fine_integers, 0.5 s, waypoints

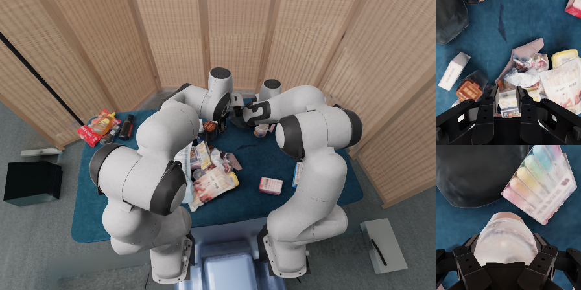R 543 -210 77, 0 0 -100, 14 -99 0, 70. L 447 5 240, -1 0 -100, -100 -9 1, 26. Camera -165 31 1162, 49 -1 -87, -4 -100 -2
54272,-20955,7714,-31316,-2279,4,6989,44739,493,24012,23115,-21203,-59,2550

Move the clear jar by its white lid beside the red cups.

50266,-22945,9292,-31389,-592,81,3002,44721,504,23989,23114,-21201,-76,2545
